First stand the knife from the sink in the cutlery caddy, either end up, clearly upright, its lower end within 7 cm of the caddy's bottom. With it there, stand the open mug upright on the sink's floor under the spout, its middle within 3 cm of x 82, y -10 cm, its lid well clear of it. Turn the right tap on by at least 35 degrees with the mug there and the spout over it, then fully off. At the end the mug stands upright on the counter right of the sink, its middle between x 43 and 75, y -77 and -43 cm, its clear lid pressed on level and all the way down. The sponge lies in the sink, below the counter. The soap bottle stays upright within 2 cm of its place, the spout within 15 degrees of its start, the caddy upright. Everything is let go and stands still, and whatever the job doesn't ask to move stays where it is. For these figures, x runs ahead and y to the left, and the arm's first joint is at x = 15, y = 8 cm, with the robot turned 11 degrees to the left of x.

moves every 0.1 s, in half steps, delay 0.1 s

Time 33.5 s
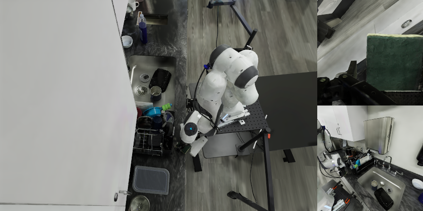C563 R546836344500600503435502424088e582674385

R500512490
R499510494
R498506499
hold
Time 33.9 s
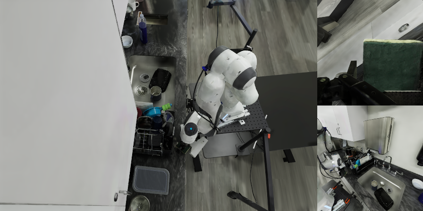C563 R546838343500600500435501424088e580675384

R496498502
R499496502
hold
hold
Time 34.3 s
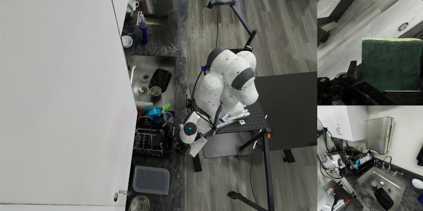C563 R545838343500600500434500425088e580675384

R503496500
R503496500
R503496500
hold
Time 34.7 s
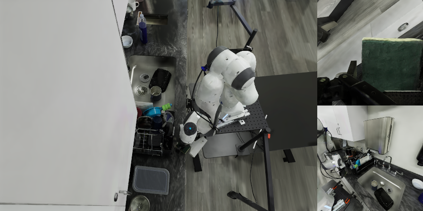C563 R545838343501600500435500424088e580675385

hold
hold
hold
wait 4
R503500502
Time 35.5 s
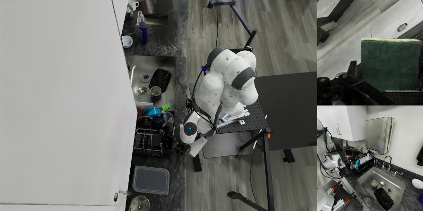C563 R545838343500600500435500424088e580675385

R503500502502500501460
R505500504502500501460
R503500502502500501460
R500500503502500501460
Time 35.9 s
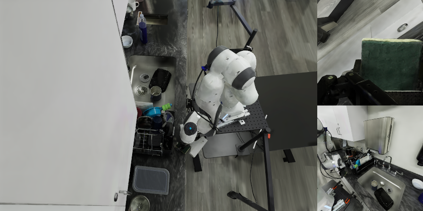C563 R546838343500600500435500424073e580675385

R500502503502502501460
R500504503501502498460
R499502502500502500460
R499502502500502500460
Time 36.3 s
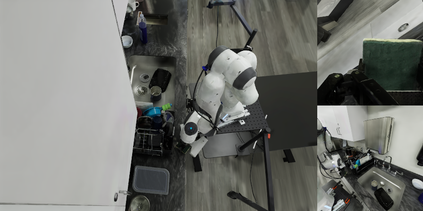C563 R546837343500600500435500424067e581674385

hold
hold
hold
hold
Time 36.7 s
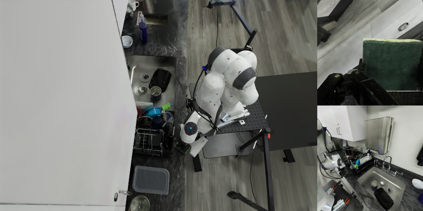C563 R546837343500600500435500424067e581674385

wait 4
R500484500
R500468500
R500426497501496498490
R501388496501492498490
R501350496502484501490
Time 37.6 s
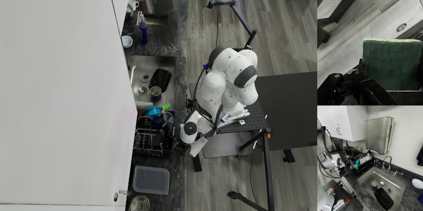C563 R546833341502600500434501425067e587671388

R503330500503478502490
R508322503505476504490
R510322503503474505490
R509324507502474504490
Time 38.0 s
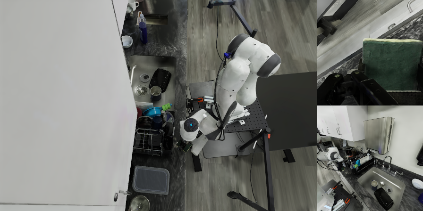C563 R545813340502600501440502420067e605665394

R509326507502474501490
R504332524500476500490
R499338540500478500490
R495358570500480500490
